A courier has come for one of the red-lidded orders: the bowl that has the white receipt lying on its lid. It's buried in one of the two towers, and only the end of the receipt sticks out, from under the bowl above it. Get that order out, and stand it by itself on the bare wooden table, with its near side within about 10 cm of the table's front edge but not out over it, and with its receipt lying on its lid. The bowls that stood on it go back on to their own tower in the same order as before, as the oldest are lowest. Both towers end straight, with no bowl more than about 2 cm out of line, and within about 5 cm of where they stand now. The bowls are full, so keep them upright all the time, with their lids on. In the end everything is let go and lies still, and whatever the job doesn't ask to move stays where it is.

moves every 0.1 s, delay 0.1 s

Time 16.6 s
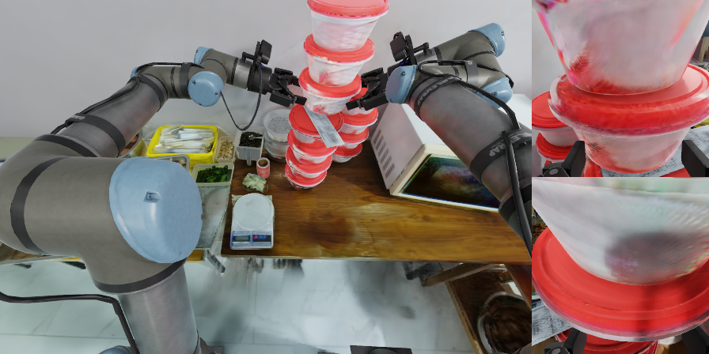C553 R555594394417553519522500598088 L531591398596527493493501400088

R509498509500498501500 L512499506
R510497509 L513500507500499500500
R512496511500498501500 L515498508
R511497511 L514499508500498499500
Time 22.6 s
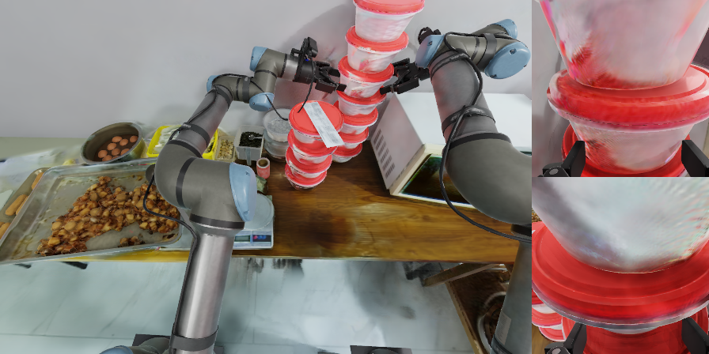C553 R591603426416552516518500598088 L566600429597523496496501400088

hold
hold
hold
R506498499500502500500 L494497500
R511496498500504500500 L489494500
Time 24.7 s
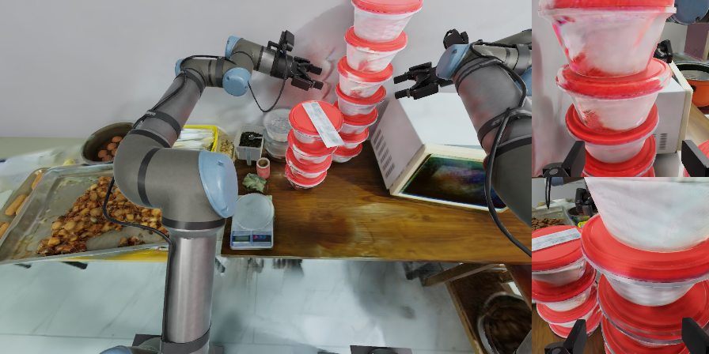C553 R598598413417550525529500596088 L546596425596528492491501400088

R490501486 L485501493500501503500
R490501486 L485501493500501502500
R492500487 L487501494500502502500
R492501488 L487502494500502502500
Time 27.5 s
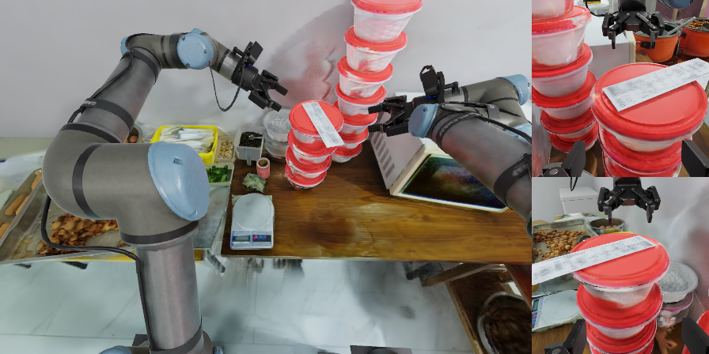C553 R571606384412542525527500596088 L513604404584549478475500403088

R488507497 L494509492
R488508498 L495510493
R489507498500500501500 L496510493500501501500
R490507498 L496509495
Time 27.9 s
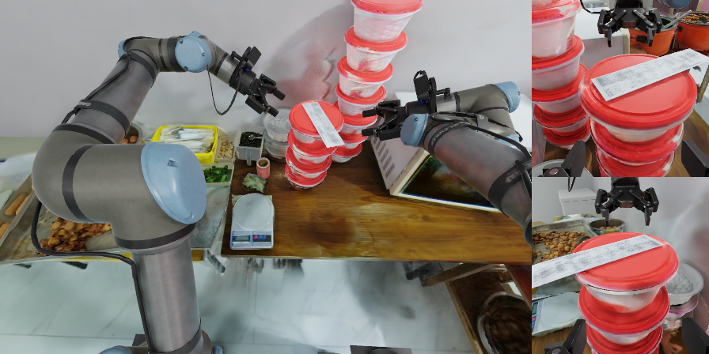C553 R568608383412541525528500596088 L512606401583551477473500404088

R491506499 L496508495501501502500
R492507499 L497507495
R493507499 L497506495
R495506500 L498504497500501501500
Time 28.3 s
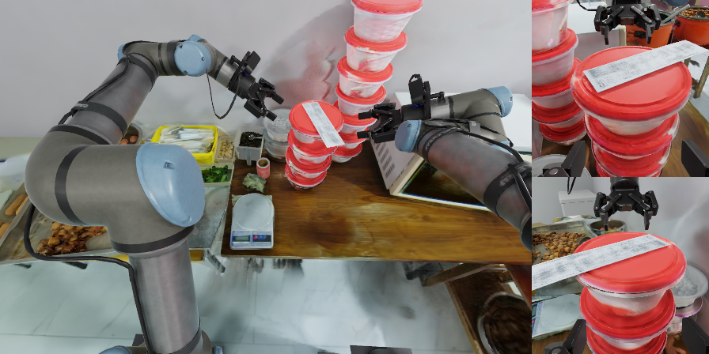C553 R564610382412540526528500596088 L510609399582552477472501404088

R495505501500501501500 L499505498
R495505501 L500505499
R494506501 L502508498
R495505501 L502506499
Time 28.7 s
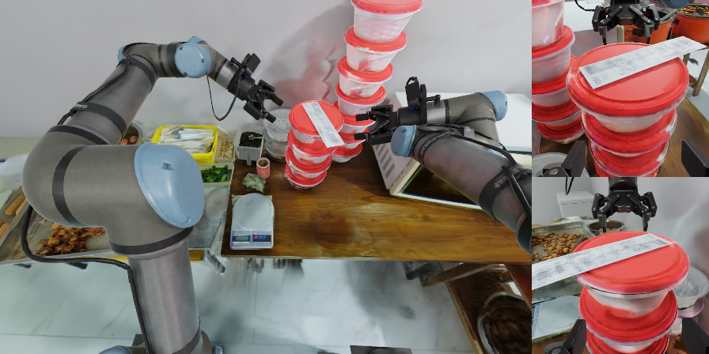C553 R563611382412539527529500596088 L510611398581553476472501404088

R496505501 L502505498
R497505501 L502504499
R497505501 L502504498499500501500
R497505501 L501503499
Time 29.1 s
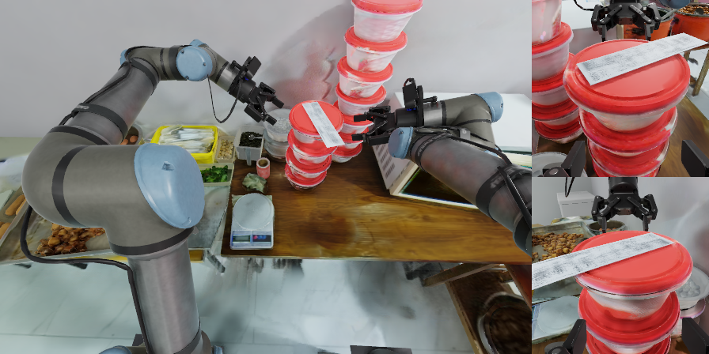C553 R562612382412539527529500596088 L510612398581553476472500404088

R497504500 L501504499
R497504501 L501504499
R497504501 L501504499
R497504501 L501504499
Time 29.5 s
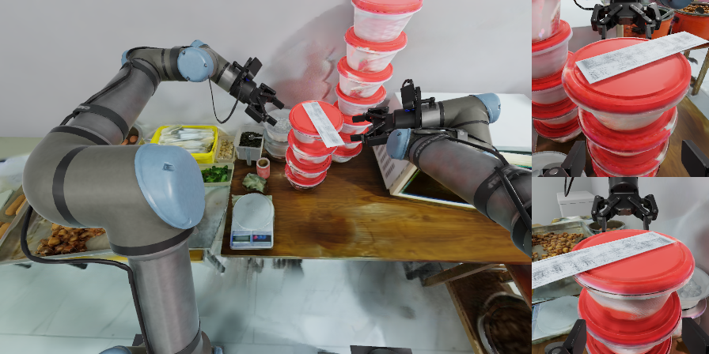C553 R561613382412539527529500596088 L511613398581553476472500404088

R497504500 L501502499500501501500
R497504501 L501503499
R497504501 L501503499
R497504501 L501505500
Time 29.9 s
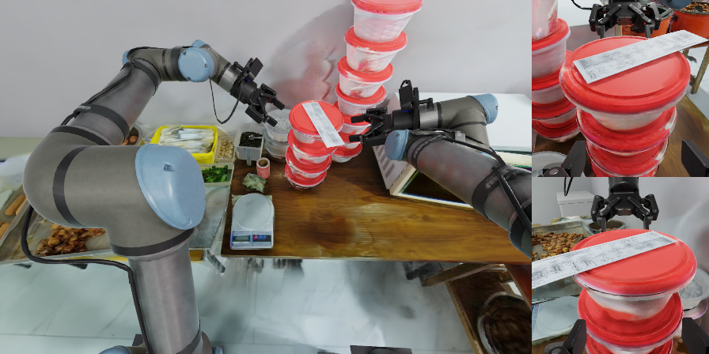C553 R560614382412539527529500596088 L511614397580554475471500404088

R497504501 L502506499
R497505501 L502506499
R498504501 L501505499
R499503500
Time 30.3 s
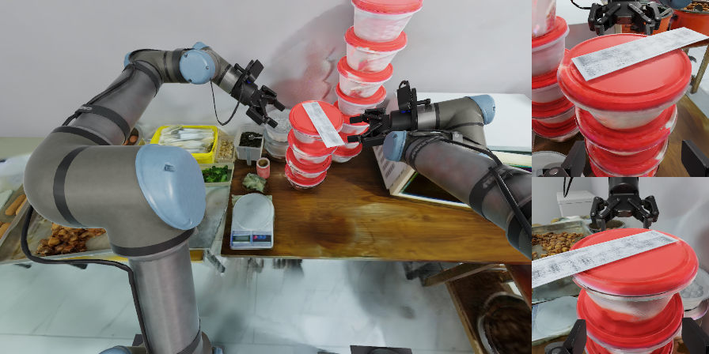C553 R559614383412539527529500596088 L511615397580554475471500404088

R500502500
R500502500
hold
hold
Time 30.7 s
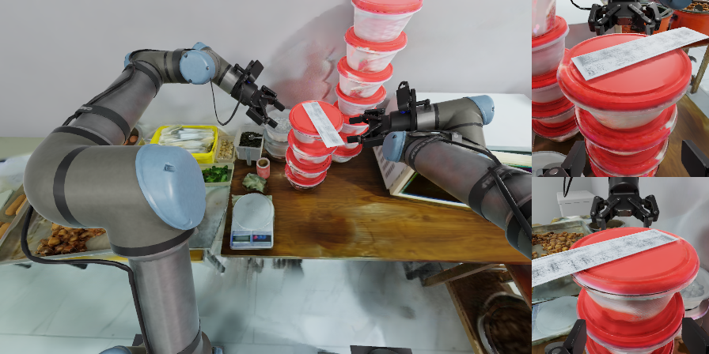C553 R559615383412539527529500596088 L511615397580554475471500404088

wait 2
R497504502 L504505500
R494507504 L508508499
R490510505 L512510499
R489510505 L513509498
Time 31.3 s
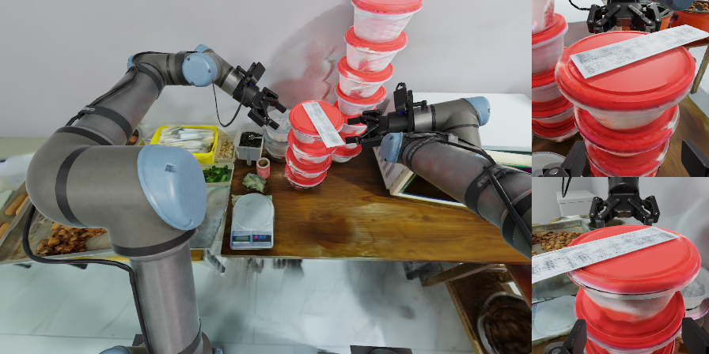C553 R558616383412539526529500596088 L512616397580554475471499404088

R489510505 L514509498
R493506504 L509506499
R492504504 L510504498
R490504504 L511504498
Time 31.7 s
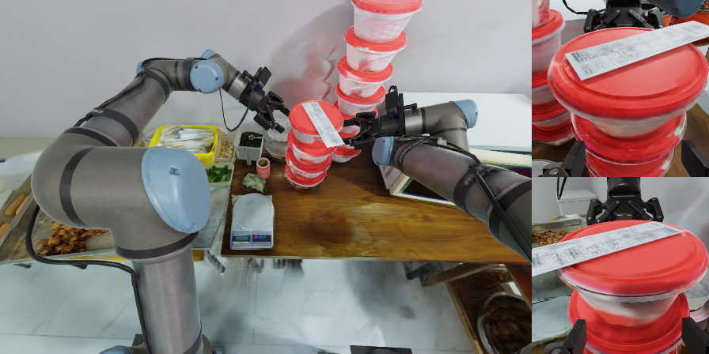C553 R554619385412539526529500596088 L517620396580554475471499404088

R488504504 L514504497
R490503503 L511502498
R491502503 L510501497
R493501503 L508500498
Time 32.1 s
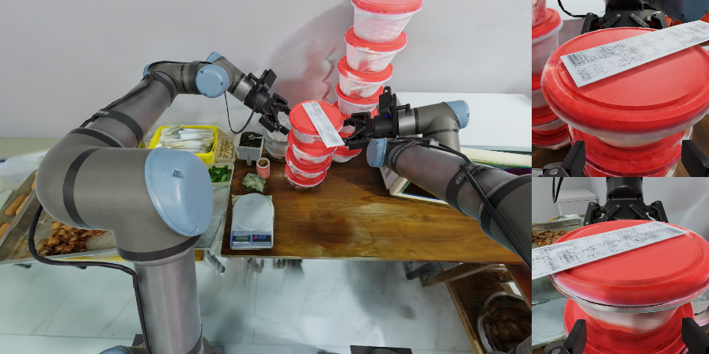C553 R551621386412539526529500596088 L521621395580554475471499404088

R494500502 L506499498
R496498501 L504498499
R496498501 L503498499
R498498501 L503496499
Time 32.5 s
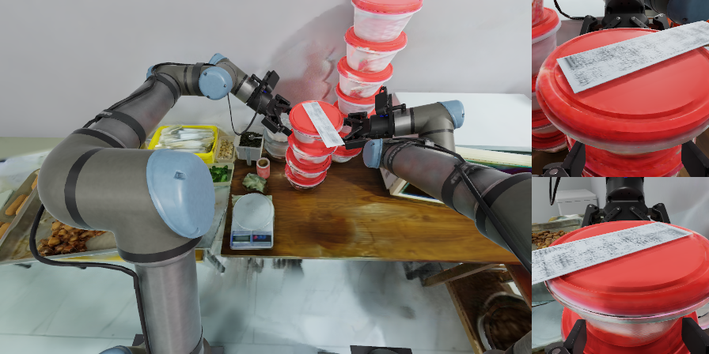C553 R549621387412539526529500596088 L523622395580554475471499404088

R498497501 L502495500
R499496501 L501494500
R499495501 L501493500
R500493501 L500492500
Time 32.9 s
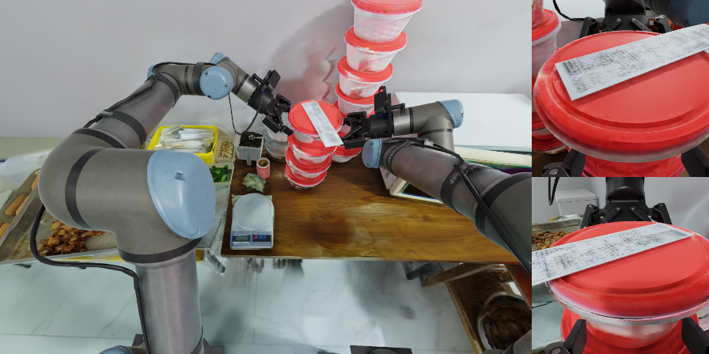C553 R548621387412539526529501596088 L524621395580554475471499404088

R500491501 L500491500
R500490500 L500489500
R500489500 L501489499
R500487500 L501487500
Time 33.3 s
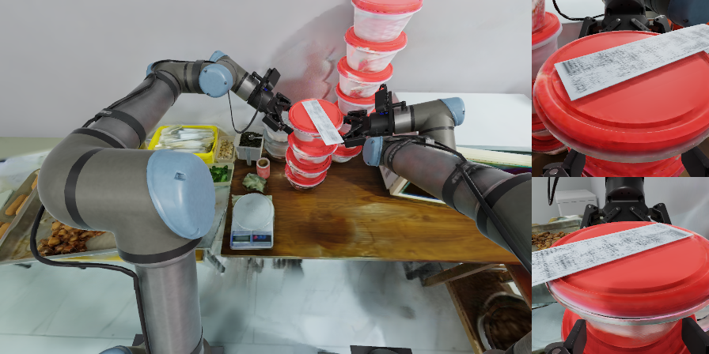C553 R548619387412540526529501596088 L524619395580554475471499404088

R500486501 L501485500
R500484500 L501483500
R500483500 L501483499
R500487500 L501487499
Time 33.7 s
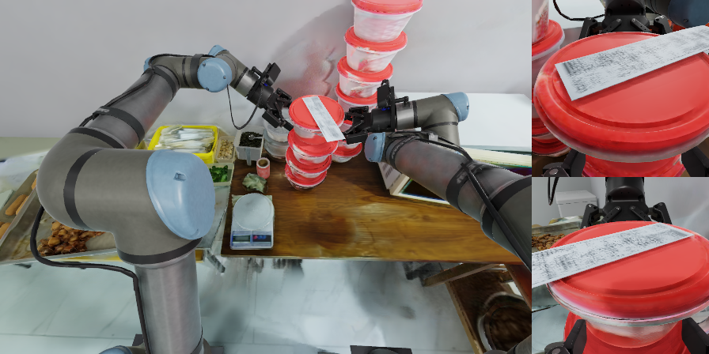C553 R548615387412540526529501596088 L524616395580554475471499404088

R500493501 L500492499
R500497500 L500496499
R500497500 L500496499
R500497500 L501496499
R500497500 L501496499
R500497500 L501496499
R500497500 L501496499
R500497500 L501496499
R500497500 L501496499
R500497500 L501496499
R500497500 L501496499
R500497500 L501496499
R500497495 L502496494
R501496491 L503496489
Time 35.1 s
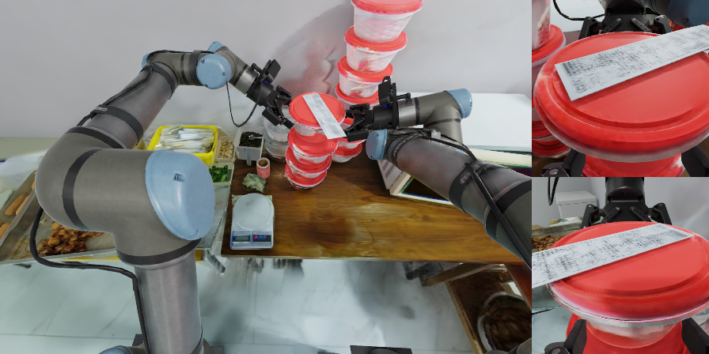C553 R548613387412540526529501596088 L524614395580554475471499404088

R503496486 L504495484
R504496485 L505495483501499500500
R503496483 L505495482
R503496483 L505495482
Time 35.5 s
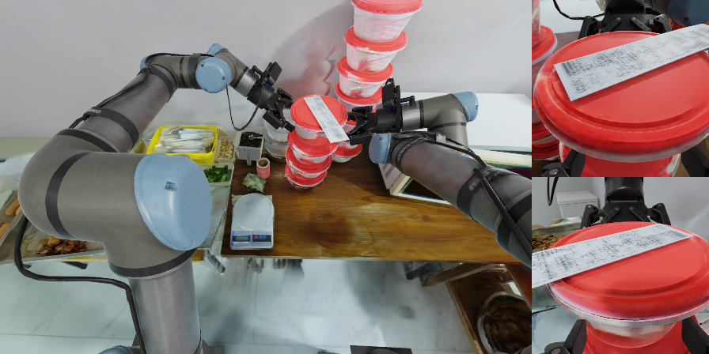C553 R549613382412540526529501596088 L524614390580554476472499404088

R502497488500499500500 L504495487
R503497489 L504496487
R503497488 L504496486
R503496484 L504495482
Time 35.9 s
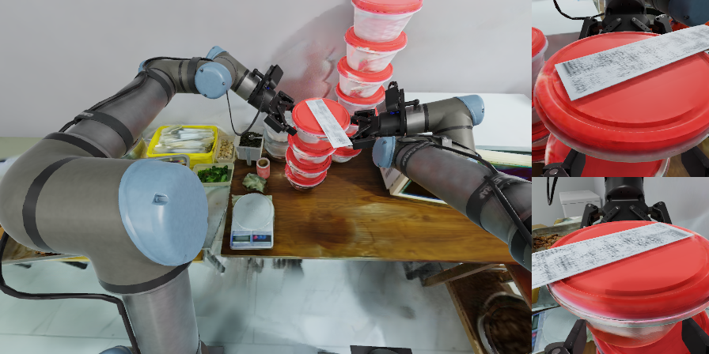C553 R550613378412540525528501596088 L525613385580555476472499404088

R503497483501499500500 L505495482501499499500
R503497484 L505495482
R504496484 L505496482
R503497487 L504495486
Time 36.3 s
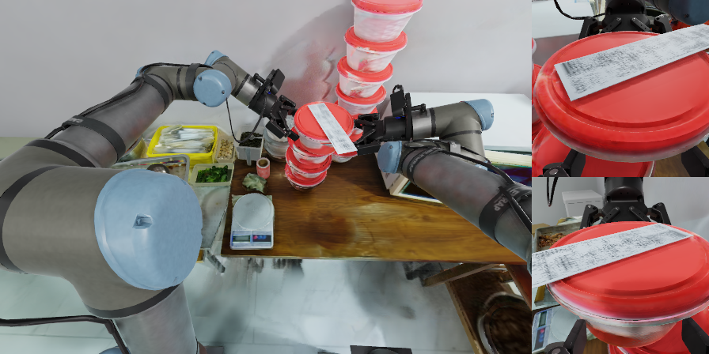C553 R551612372412540525527500596088 L526613379581554477473500404088

R503497486 L504496485
R503498486500499501500 L504496485
R503498483 L505497482
R503498484 L505497483500499500500
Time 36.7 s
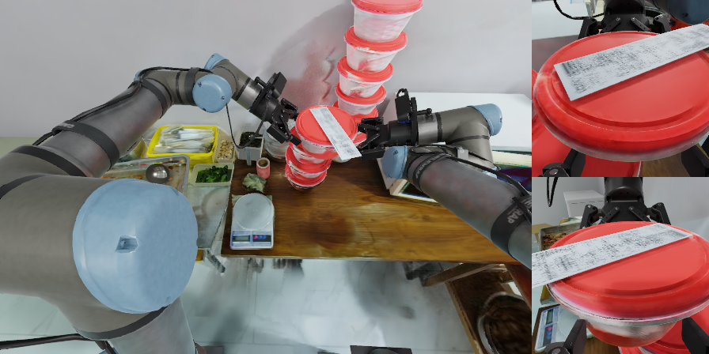C553 R552612367411540524527501596088 L528613374581554477473500404088

R503497484 L505496483
R504497484 L504496482
R503497484501499500500 L504496483
R503499484 L504498483
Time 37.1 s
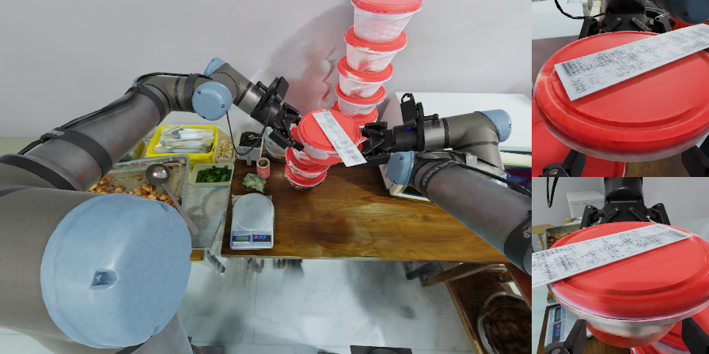C553 R553612362411539524526501596088 L529613368581554478474499403088

R503500484 L504499483501499500500
R504501484 L504500483
R504501484500499500500 L504500483
R503501484 L504500483
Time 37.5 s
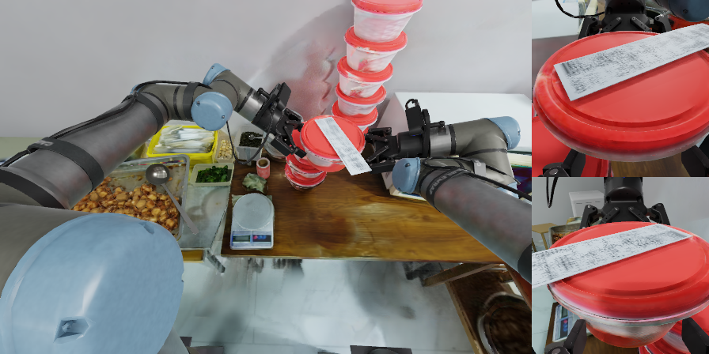C553 R555613356411539523526500597088 L530613362581555479475499403088

R503501484 L504500483
R503501486 L504499485501499499500
R503503487 L504501486
R503505487501499500500 L504504486
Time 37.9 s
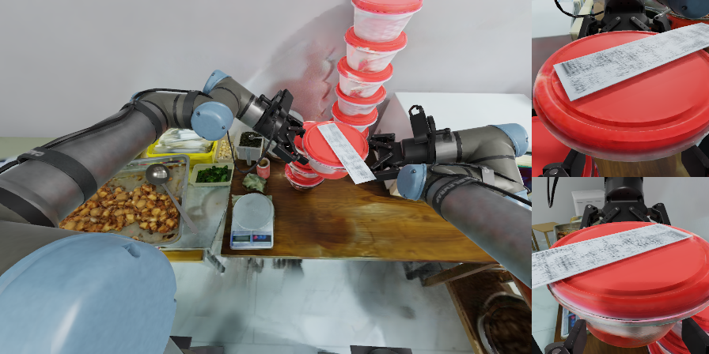C553 R556614351411540522525501597088 L531614358581555479475499403088

R503507487 L504506486
R503507487 L504506486
R503507487 L503506486500499500500
R502504490500499501500 L503503488
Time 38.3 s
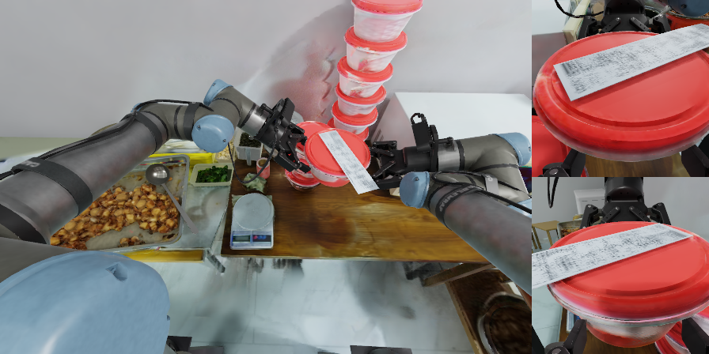C553 R557617346411540522524500597088 L532617352581554480476500403088

R502506492 L502505490
R501509493 L503508492
R502513492 L503512491
R502513492 L503512491
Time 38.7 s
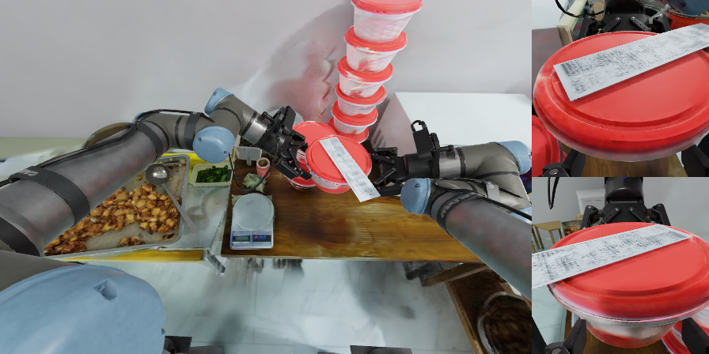C553 R558620343410539521523501597088 L533621349582554480477499403088

R503513492 L503512490
R502513492 L503511491
R502510493501499500500 L503508493501499500500
R501511495 L503509494
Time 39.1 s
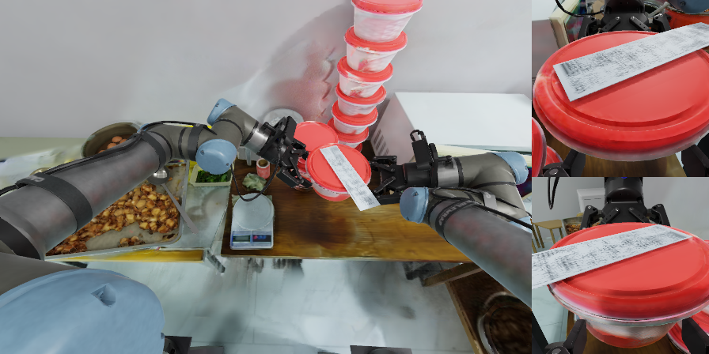C553 R558625340410539521523501597088 L533626346581554480477499403088

R502512496 L503510495
R502515496 L502513495
R503514496 L503515495
R502515496 L503516495
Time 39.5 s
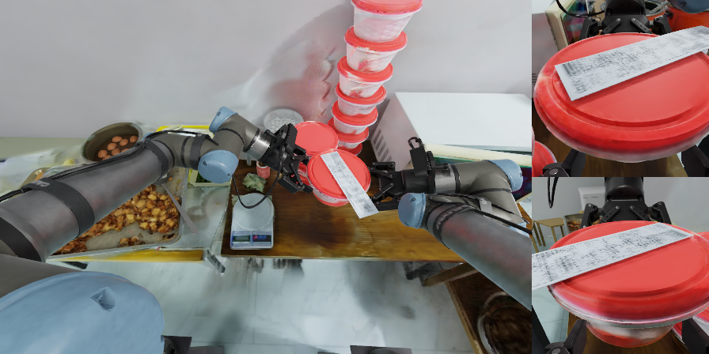C553 R559630338410539520522500598088 L534630344582555481478500402088

R502515496 L503515495
R502512496 L502512496
R502511497 L503512497
R503512498 L503513498
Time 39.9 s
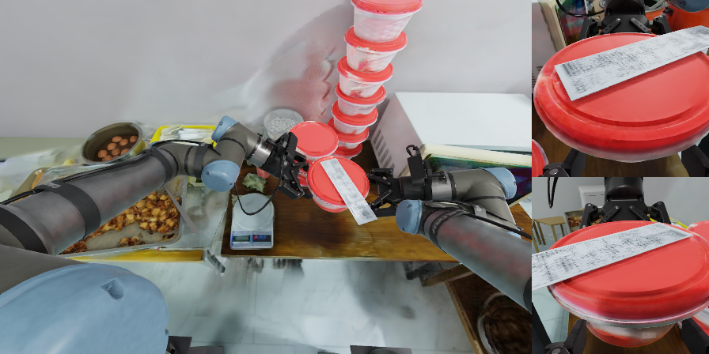C553 R560635337410539520522500598088 L535635343582555481478500402088

R503515498 L504515498
R503516498 L504515498
R502516498 L504516498
R502515498500501500500 L503516498500501499500
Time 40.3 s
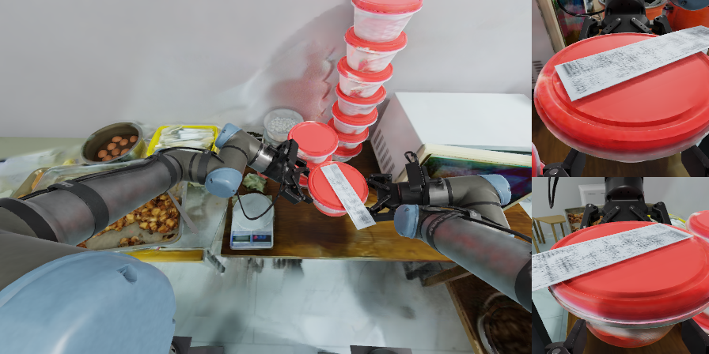C553 R561641336410539520522500598088 L536641342582555481478500402088

R503513498 L503515498
R503514499 L503514498
R503515499 L504514499
R503516499 L504515499
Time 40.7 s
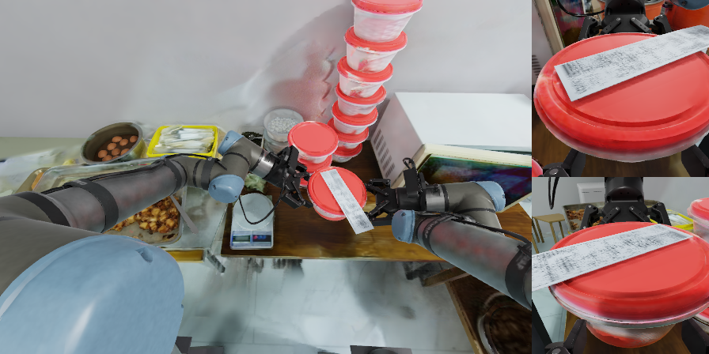C553 R562645336411539521523500597088 L536646342582554481477500403088

R503515499500501500500 L504516499500501500500
R503515500 L503516499
R503515499 L504516500
R503515499 L504515499
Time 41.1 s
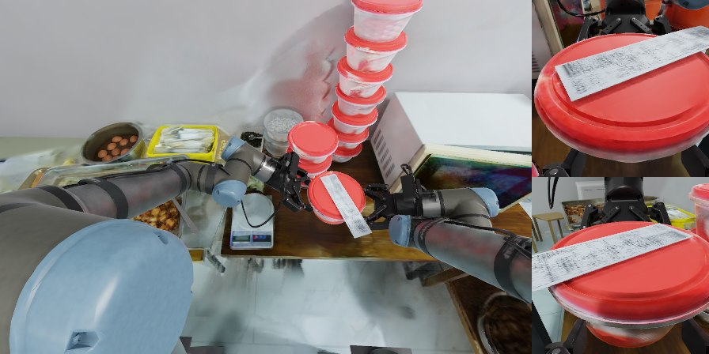C553 R563652335411540522524501597088 L538652341582554480477500403088

R503515499501501500500 L504515499500501500500
R503515500 L503515499
R503516500 L504516500
R503516500 L504516500501501500500
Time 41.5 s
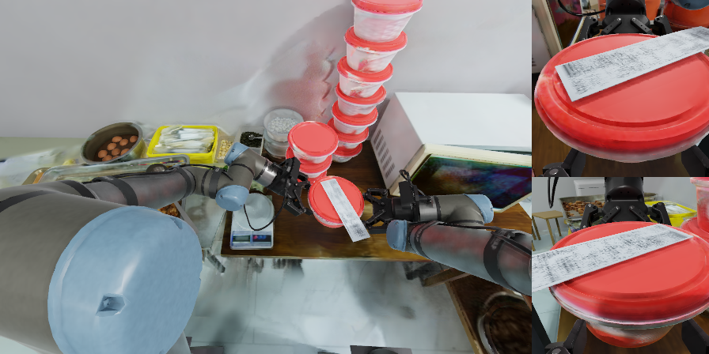C553 R564658335411540522525500597088 L539658341581554479476499403088

R503516499500501500500 L504516500
R503515499 L503516499500502500500
R502511500 L503512499
R502512500 L503512500
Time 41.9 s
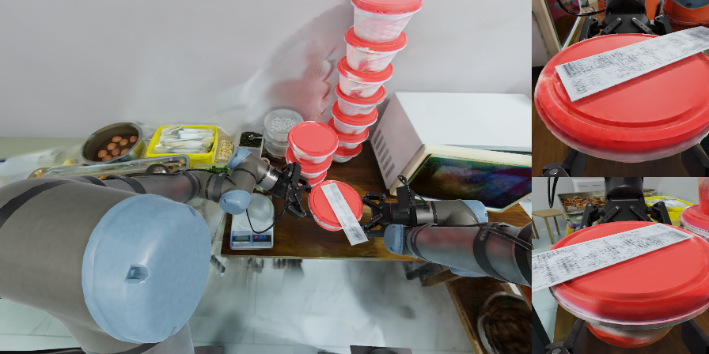C553 R565663335411540523525500597088 L540663341581555479475500403088

R502513500 L504513500
R503516500500501501500 L504516500
R503515500 L503516499
R503515500 L504516499500501499500
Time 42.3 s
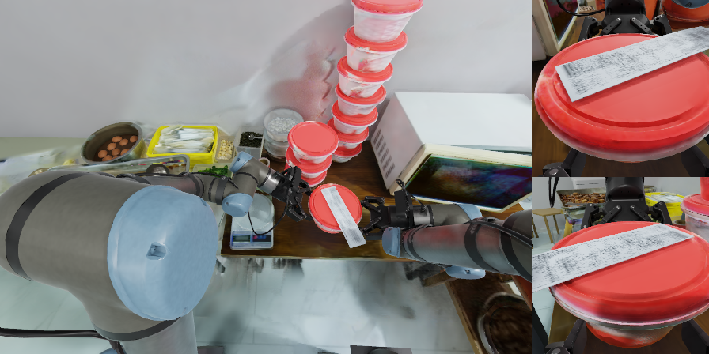C553 R566669334411540523526501597088 L541669341581555478474499403088

R503515500 L504515499
R502511500501501500500 L503511500
R501509500 L503509500
R501508500 L502509500
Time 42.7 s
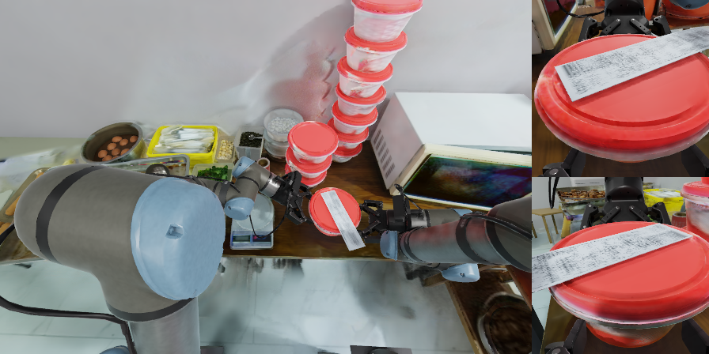C553 R566674334411539524527500596088 L541674341581554477473499404088

R501511500 L502511500
R501510500 L502510500
R501509501 L502509500
R501507501 L501507500501501500500
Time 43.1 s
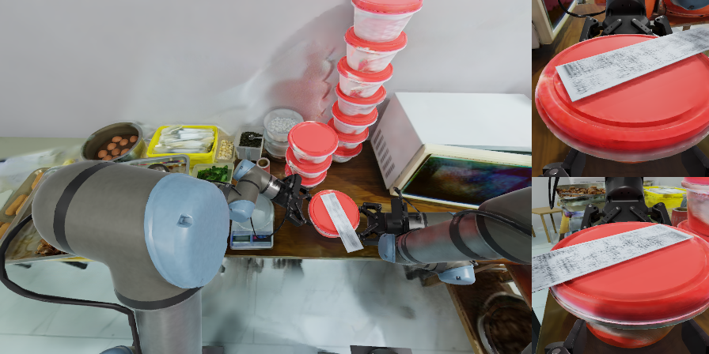C553 R567677334411539525527500596088 L542678341581554477473499404088

R501505501 L501506500
R501504501 L501505500
R501504501 L501505500
R501505501 L501505500
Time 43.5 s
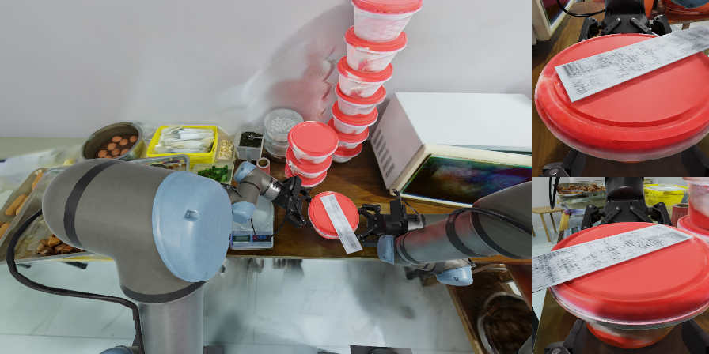C553 R567680334411539525527501596088 L542681341581554477473500404088

R501504501 L500505501
R501503501 L500504500
R501502501 L500503501
R500502502 L500503501
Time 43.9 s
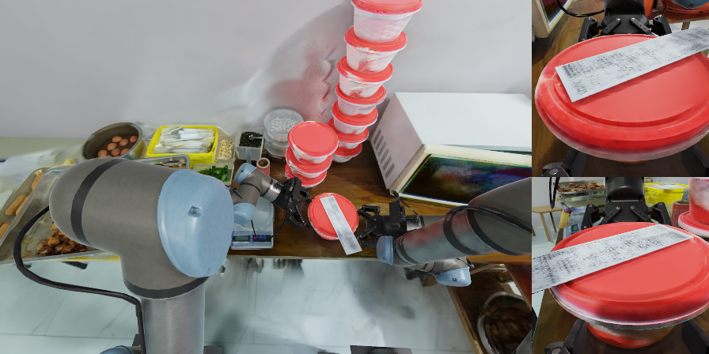C553 R567682334411539525527501596088 L542682341581554477473500404088

R500502502 L500503501
R500502502 L500502501
R500502501 L500502501
R500502501 L500502501
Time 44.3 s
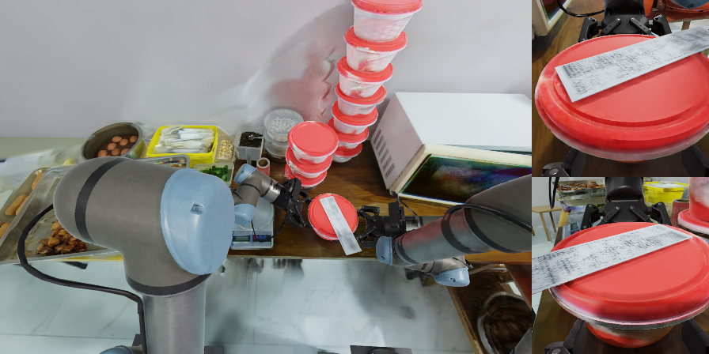C553 R567683334411539525527500596088 L542683341581554477473500404088

R501501501 L500502501
R501501501 L500502501
R501501501 L500502501
R500502501 L500502501
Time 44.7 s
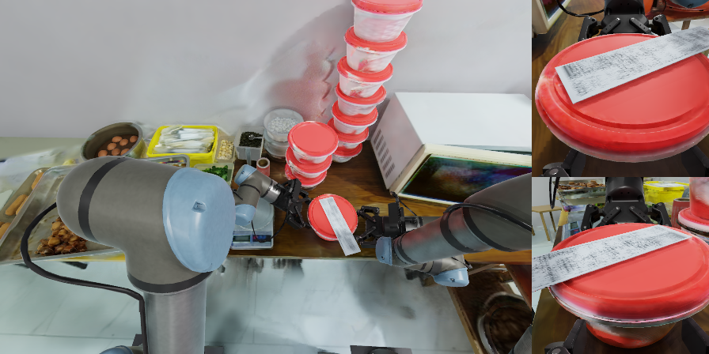C553 R567684334411539525527500596088 L542684341581554477473500404088

R501502501 L500502501
R501502501 L499502501
R501502500 L499502501
R501502500 L499502501
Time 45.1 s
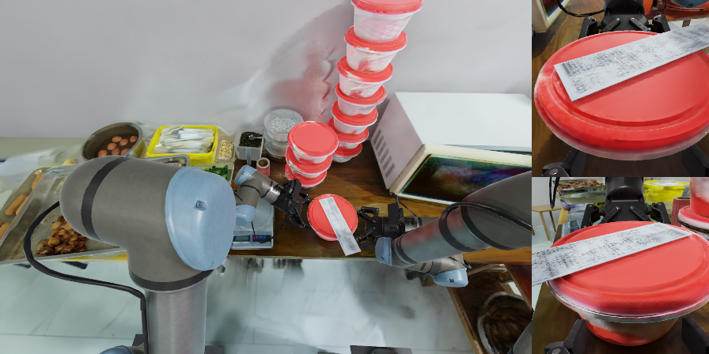C553 R567685334411539525527500596088 L542685341581554477472500404088

hold
hold
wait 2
R505497500500502500500 L494499502
R510495498500503500500 L489498503
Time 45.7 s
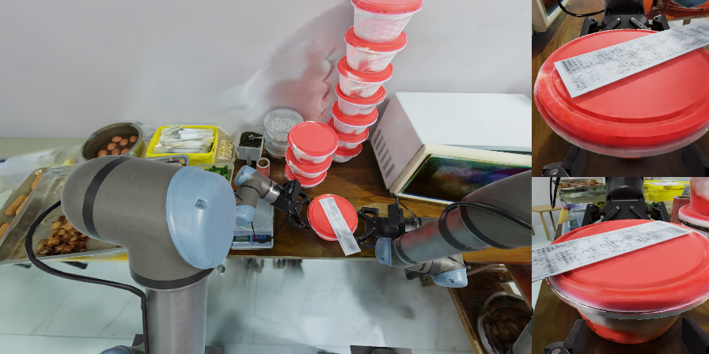C553 R568685334411539525527500596088 L541686341581554477472500404088

R514493496500504500500 L484497504
R512494496500503500500 L487496504
R512493497500503500500 L487496505
R511492497500503500500 L487495506
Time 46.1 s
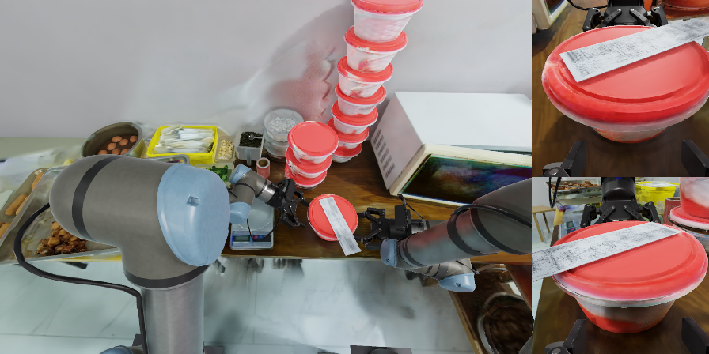C553 R572684333413539528531500595088 L537685343581554477472500404088

R513490496500503500500 L484494506
R512491496500503500500 L484494506
R513490496500503499500 L484494506500499499500
R512491496500503499500 L485494506
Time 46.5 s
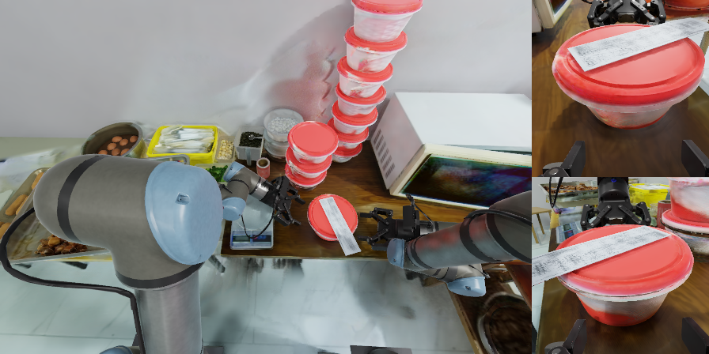C553 R576681332413539531534500594088 L532684344581554477472500404088

R509493497 L490495504
R506492498 L491494505
R504488499 L491493507
R505484499500501500500 L487491510
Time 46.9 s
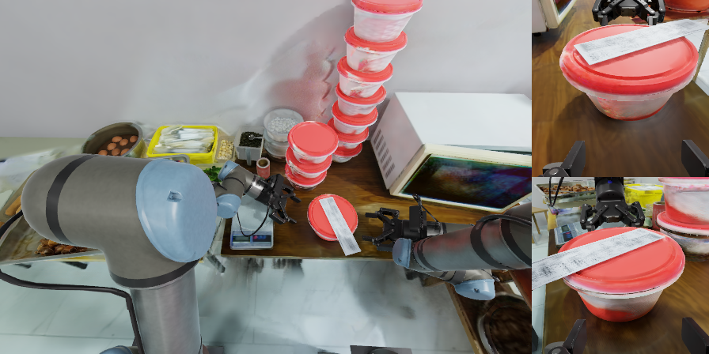C553 R579678331415540533537500593088 L527683346582553477473500404088

R505484499 L488491510
R505484498 L487491510500500499500
R504484498 L488490510
R505484499500501499500 L487490510
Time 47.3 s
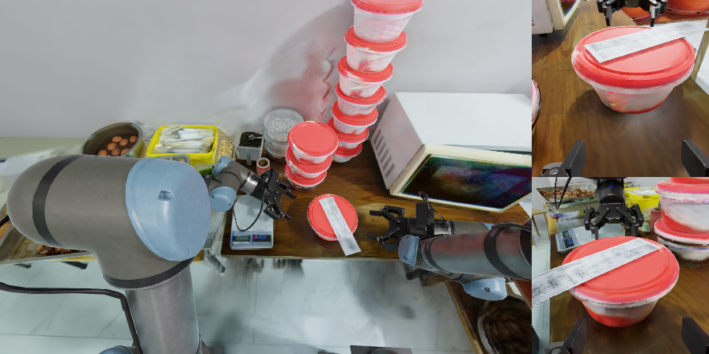C553 R581672330415540534537501593088 L523680349582553477473499404088

R504488500 L491492507501499499500
R503488500 L492492507
R501487500 L493490508
R501483500 L492488511500499499500
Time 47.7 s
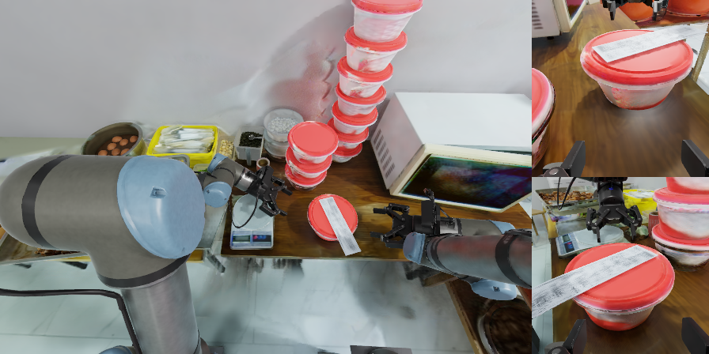C553 R582668330415541535538501592088 L520678351583552478474500403088

R501483500 L491488512
R501483500 L492488512
R501483501500500499500 L491487512
R501483500 L492488511500500499500
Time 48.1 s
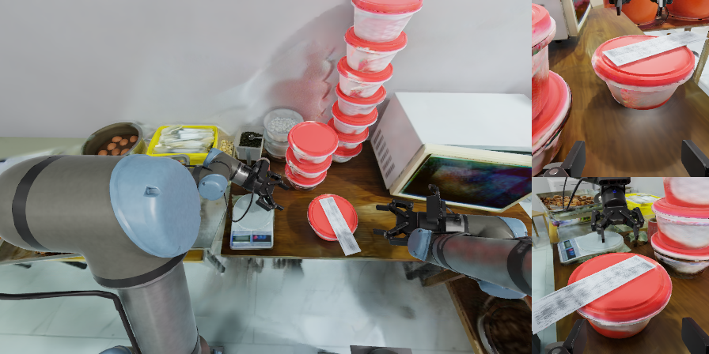C553 R582663330415541535538501592088 L517675355583551478475500403088

R501484500 L492489510
R500484501 L494488511
R501484502500500499500 L494488511500499499500
R501483502 L495486512
